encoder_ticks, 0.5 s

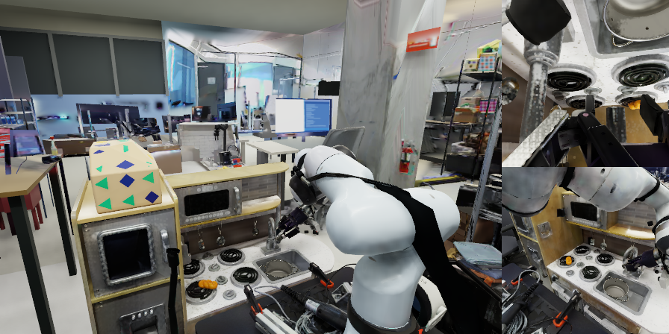R joints -8 79 -36 -59 82 91 -139, 676 -155 123, 12 73 -67, -99 17 0, 46. Camera -315 433 769, 88 -40 -26, -41 -91 0
1958,2951,1636,1381,2986,3086,462,46

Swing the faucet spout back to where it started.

1987,2918,1640,1320,2996,3108,461,43
